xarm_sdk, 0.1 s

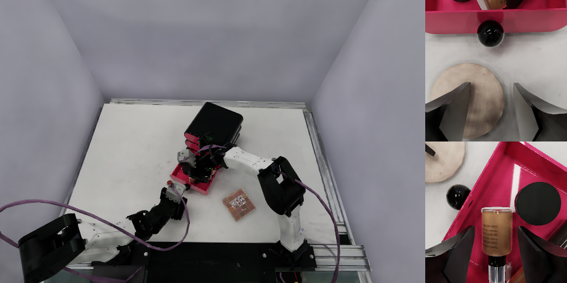R 304 53 50, -9 69 -72, 100 9 -4, 49. L 200 114 34, 77 -38 -51, -44 -90 -1, 53. Camera -99 0 938, 55 -2 -84, 0 -100 3
right.set_servo_cartesian([303.5, 52.6, 49.9, -177.2, -43.6, 93.0])
right.set_gripper_position(470)
left.set_servo_cartesian([200.0, 114.4, 34.3, -179.1, -59.4, -27.1])
left.set_gripper_position(505)

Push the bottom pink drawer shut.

right.set_servo_cartesian([303.7, 44.0, 75.3, -177.0, -43.4, 88.9])
right.set_gripper_position(472)
left.set_servo_cartesian([199.5, 115.4, 33.0, -178.9, -59.1, -27.1])
left.set_gripper_position(501)
